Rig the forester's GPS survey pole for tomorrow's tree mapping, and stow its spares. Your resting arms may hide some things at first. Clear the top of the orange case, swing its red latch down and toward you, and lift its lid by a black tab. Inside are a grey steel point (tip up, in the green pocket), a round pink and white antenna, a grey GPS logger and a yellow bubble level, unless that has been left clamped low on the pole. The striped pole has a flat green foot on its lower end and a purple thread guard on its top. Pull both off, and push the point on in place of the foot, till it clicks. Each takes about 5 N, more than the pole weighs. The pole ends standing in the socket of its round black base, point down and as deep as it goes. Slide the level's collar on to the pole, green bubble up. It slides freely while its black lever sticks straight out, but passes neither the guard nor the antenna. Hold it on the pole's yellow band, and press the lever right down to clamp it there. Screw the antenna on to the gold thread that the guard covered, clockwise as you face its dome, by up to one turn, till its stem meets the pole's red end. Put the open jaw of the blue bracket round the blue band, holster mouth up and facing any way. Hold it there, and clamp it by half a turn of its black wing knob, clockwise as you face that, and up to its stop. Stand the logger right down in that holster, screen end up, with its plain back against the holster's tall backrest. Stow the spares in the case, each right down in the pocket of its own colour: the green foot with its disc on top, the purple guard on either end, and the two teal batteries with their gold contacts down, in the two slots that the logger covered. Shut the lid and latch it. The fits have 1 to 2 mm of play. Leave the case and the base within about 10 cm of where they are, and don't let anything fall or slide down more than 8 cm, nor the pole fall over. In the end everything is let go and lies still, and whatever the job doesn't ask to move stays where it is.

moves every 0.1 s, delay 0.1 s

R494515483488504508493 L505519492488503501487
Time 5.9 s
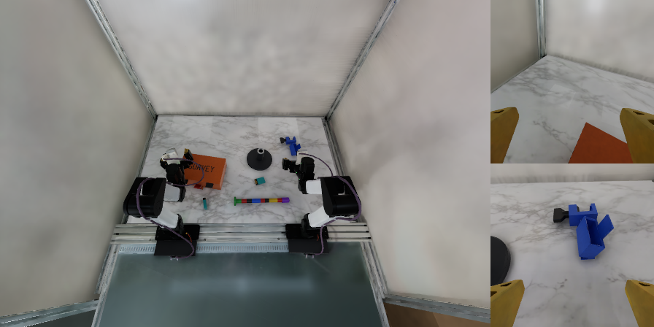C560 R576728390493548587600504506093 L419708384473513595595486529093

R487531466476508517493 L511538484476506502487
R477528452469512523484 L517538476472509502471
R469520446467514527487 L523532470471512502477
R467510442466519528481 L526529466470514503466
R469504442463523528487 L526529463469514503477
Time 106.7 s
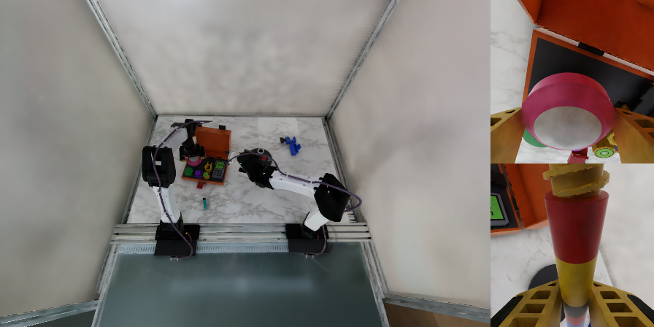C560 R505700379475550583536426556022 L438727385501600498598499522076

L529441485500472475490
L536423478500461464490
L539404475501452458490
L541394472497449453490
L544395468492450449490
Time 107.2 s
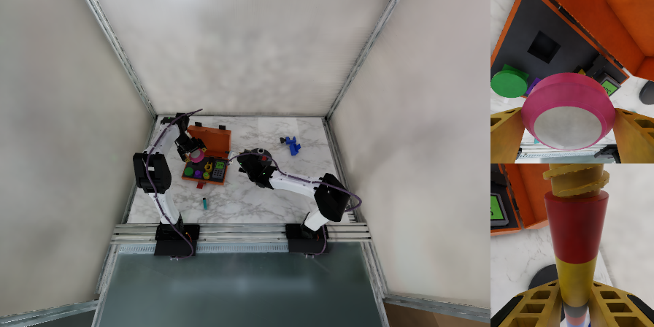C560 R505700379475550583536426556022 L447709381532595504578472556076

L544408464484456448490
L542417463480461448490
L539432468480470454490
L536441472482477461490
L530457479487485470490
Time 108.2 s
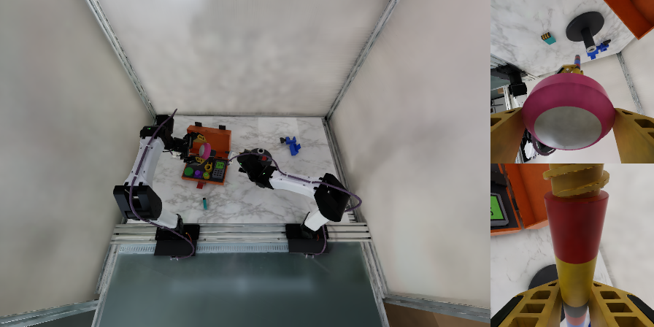C560 R505700379475550583536426556022 L463679366579560517501472596076

L508478494508501493490
L508478494508502494490
L507481495507502495490
L505487498505501496490
L503493500502501498490
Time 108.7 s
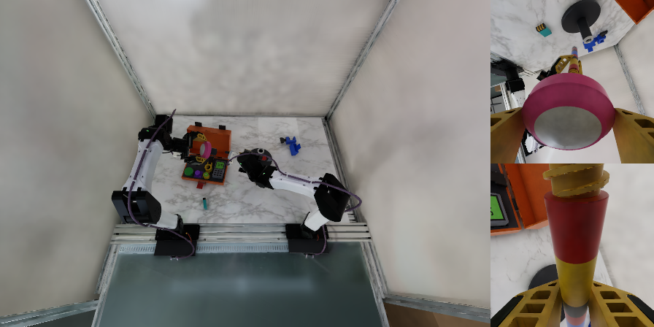C560 R505700379475550583536426556022 L465675365581555520499467594076

L501498501
hold
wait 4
L504503506501498501490
L509505510503497501490
L508505510503497501490
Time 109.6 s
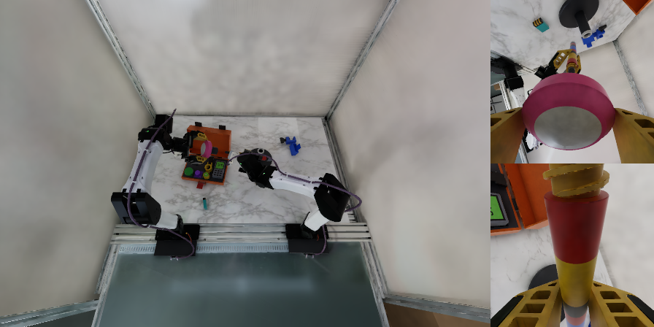C560 R505700379475550583536426556022 L467673365583553520499465594076

L506508508502497502490
L505508506502497503490
L506509503502498503490
L504509502502498503490
L503508501502497503490
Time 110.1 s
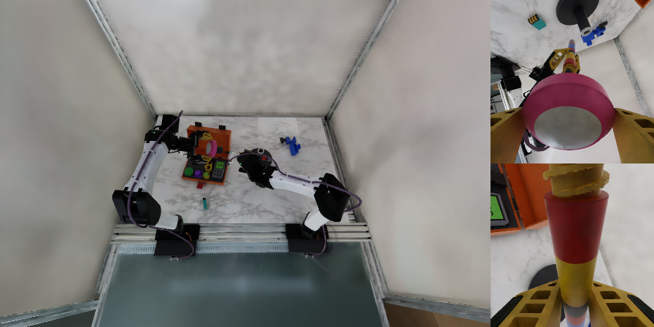C560 R505700379475550583536426556022 L472675367583552520500465594076

L502507501502497503490
L503507500502498503490
L502506501502498503490
L499506502502498503490
L497505502502497503490
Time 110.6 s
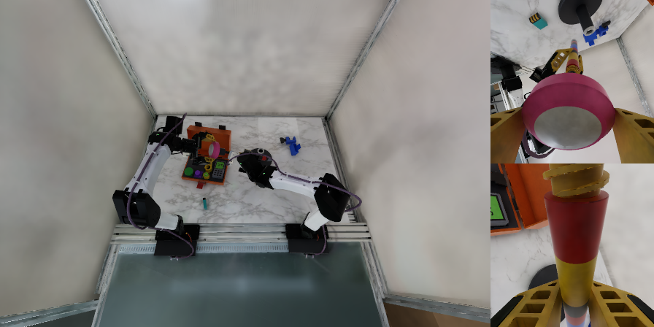C560 R505700379475550583536426556022 L474677366583552519501465594076

L496504502502497503490
L496504502502497503490
L496504502502498503490
L497503501502498503490
L498502501
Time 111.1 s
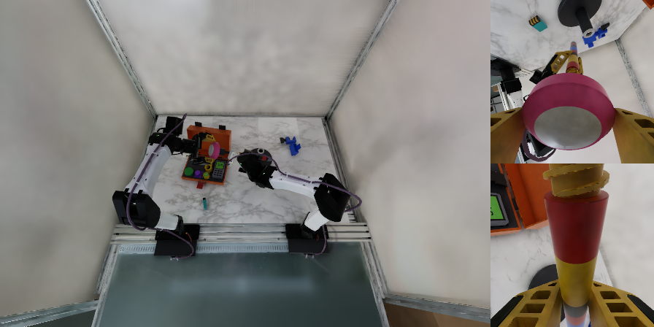C560 R505700379475550583536426556022 L474677366582553520500465594076

L499501501
hold
hold
hold
L502501502
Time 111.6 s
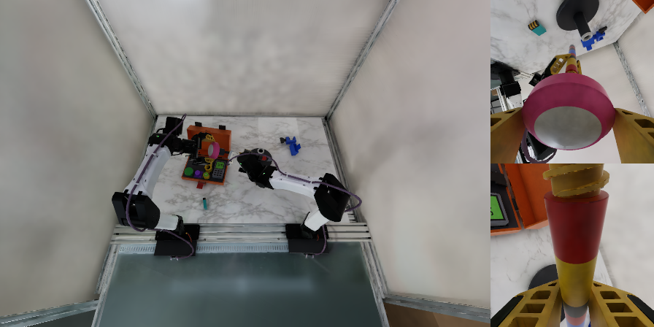C560 R505700379475550583536426556022 L473678367581554522499463593076

L505502504501499499490
L507503505
L507505505
L507503505
L507503505
L508504505
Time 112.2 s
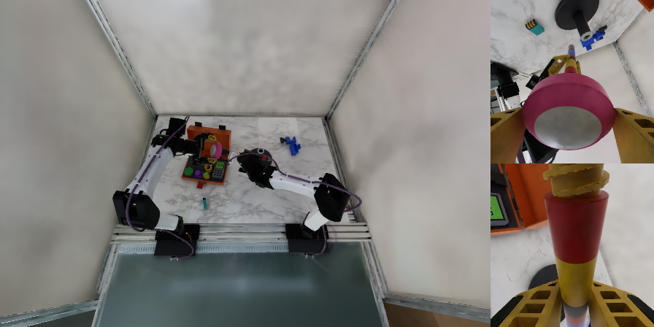C560 R505700379475550583536426556022 L476679368581554522499463593076

L508505505
L506505505
L505505504
L505506503499500500490
L506506502
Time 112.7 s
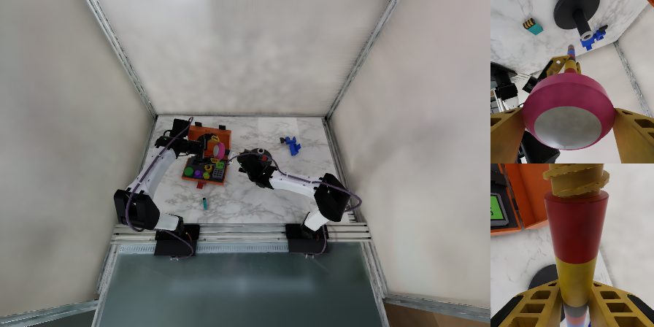C560 R505700379475550583536426556022 L479681368582553522499463593076

L504505502
L502505503
L501505502
L501504502
L501504502
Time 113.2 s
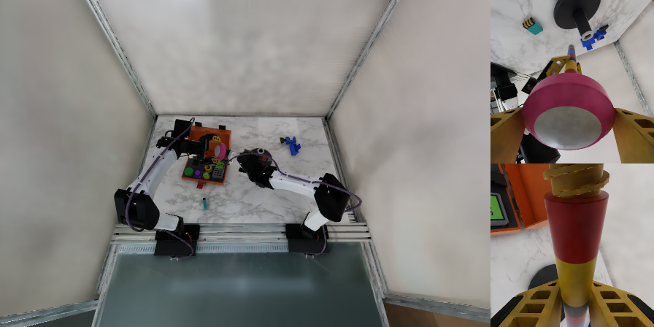C560 R505700379475550583536426556022 L480681368582553522499463593076

L501504502
L501504502
L501504501
L500503501
L500503501
L500503501
L500502501
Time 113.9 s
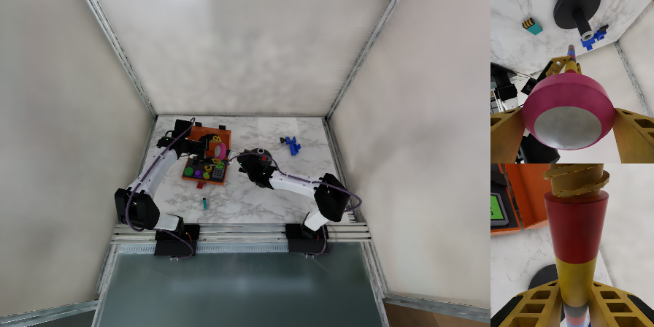C560 R505700378475550583536426556022 L480682368582553522499463593076

L500502501
hold
hold
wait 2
L500501501517510505490
L500501501533521508490
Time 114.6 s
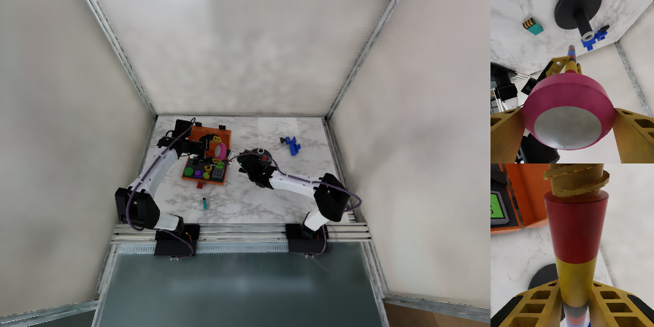C560 R505700378476551583536426556022 L480682368582553522499464593076

L500501502548530512490
R499498501 L500501502556535514490
R499498500 L500501502561537515490
R499498500 L500501501563539515490
R498498500 L500501501565540516490
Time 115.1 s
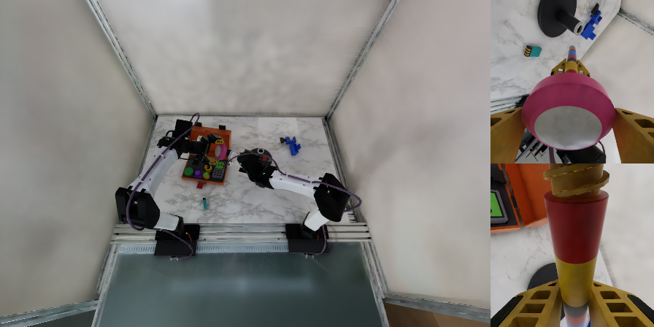C560 R506701379476551583536425556022 L481682369582553521534425556076

R498498500 L500500501566540516490
R498498500 L500500501566540516490
R498498500 L500500501567540516490
R498498500 L500500500567540516490
R498498500 L500500500567540516490
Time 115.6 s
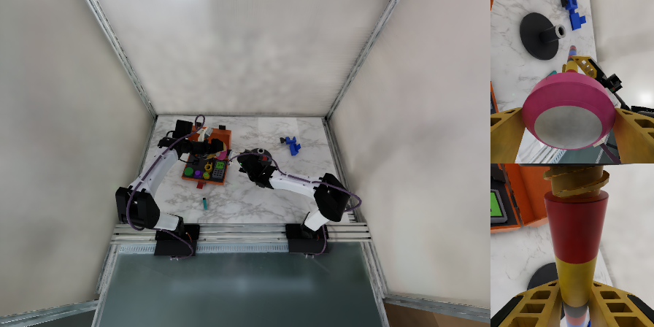C560 R506701379477551583536425556022 L481682369583553521556422473076

R498498500 L500499500567540516490
R498498500 L500499499567540516490
R498498500 L499499499567541516490
R498498500 L499499499566541516490
R498498500 L500499499566541515490
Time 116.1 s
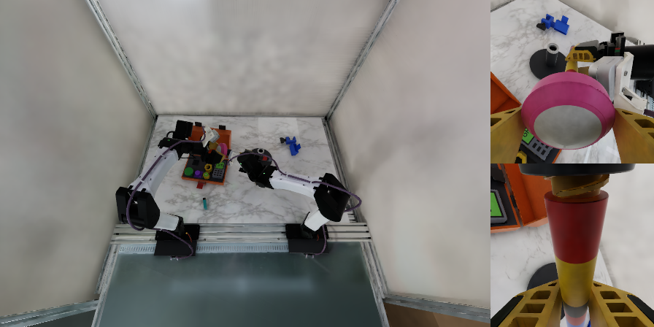C560 R506701379476551583536425556022 L482682369583552521536480409076

R498498500 L500500498564540515490
R499498500 L500500498561538514490
L500500498558537514490
L500500498549532512490
L500500498541527510490
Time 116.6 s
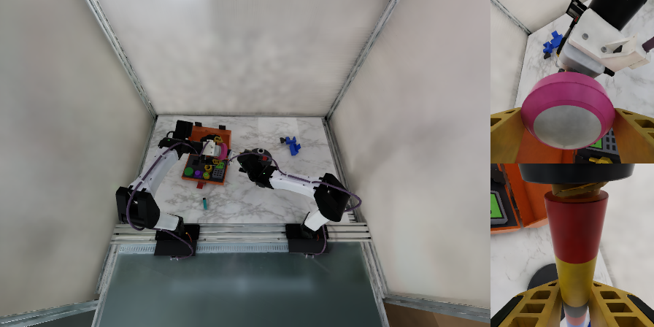C560 R506700379476551583536425556022 L482682369582552521490551414076

L500500498530520507490
L500499498521515505490
L500500498513509503490
L500499498507506502490
L500499498503503501490
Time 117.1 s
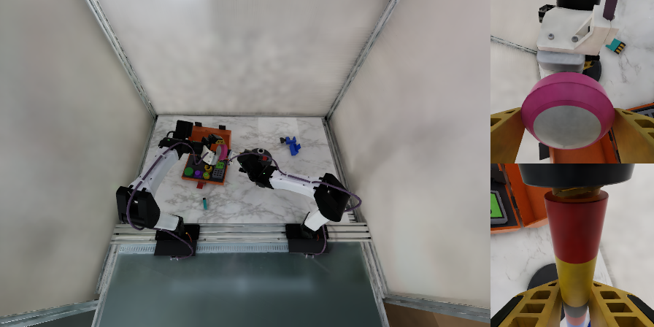C560 R506700379476551583536425556022 L482682368583552521470572438076

L500499498
L500499498
L500499498
L500499498
L500499498
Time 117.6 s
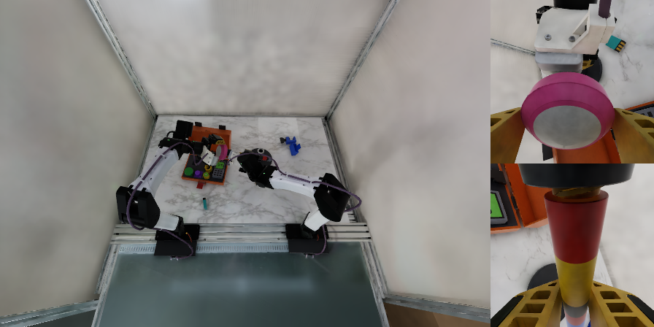C560 R506700379476551583536425556022 L482682368583552521468574441076

L500499498
L500499498
L500499498
L500499498
L500499498
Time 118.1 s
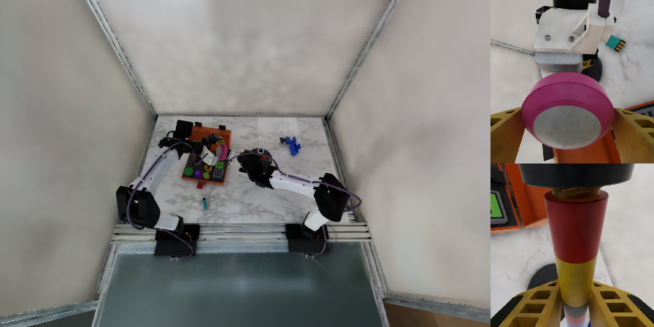C560 R506700379476551583536425556022 L482682368582553521468574441076

L500499499
L501499500500501500490
L501499501500501500518
L501499500500501499518
L500499500501501499516
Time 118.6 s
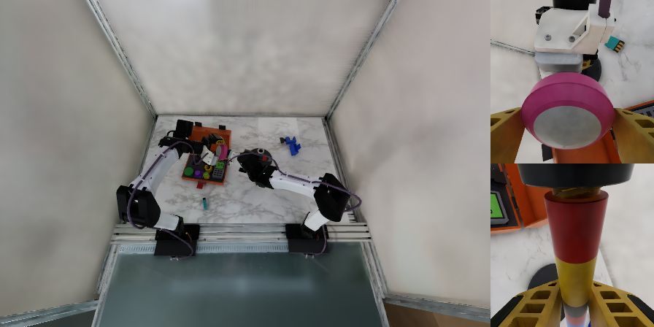C560 R506700379476551583536426556022 L482682368582553520467574441076

hold
hold
hold
hold
hold
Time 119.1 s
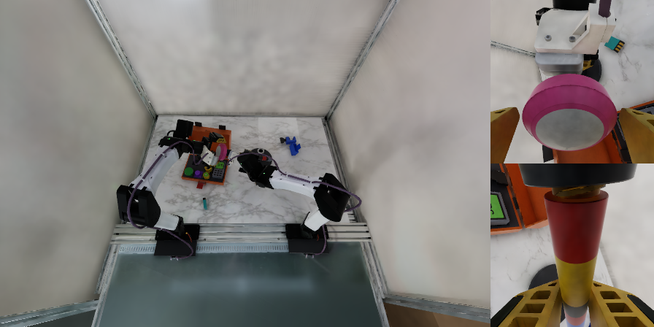C560 R505701379475551582536426557022 L482682368583553520467574441092

L501500500482489495500
L501500501465478491500
L500500501449468488500
L500500502442463486500
L500500502438460485500
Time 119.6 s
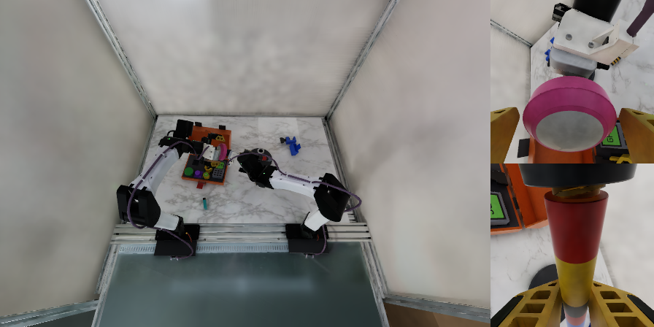C560 R505701379475551582536426557022 L482682368583552519485554417092

L500500502436459485500
L499500502435458484500
L499500502435457484500
L499500502435457485500
L499500503436457485500
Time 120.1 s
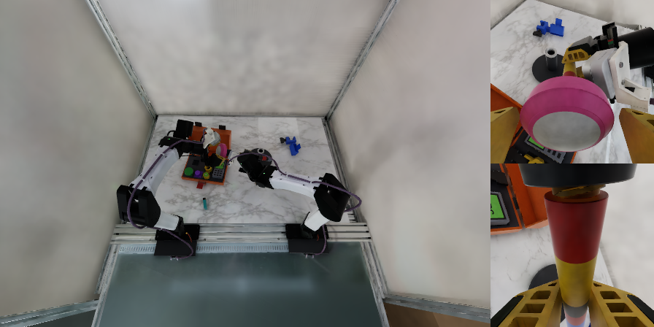C560 R505701379475551582536426557022 L482682369583552519534479408092

L499500503436457485500
L499500503436457486500
L498500503437457486500
L498500503437457486500
L498500503440458487500
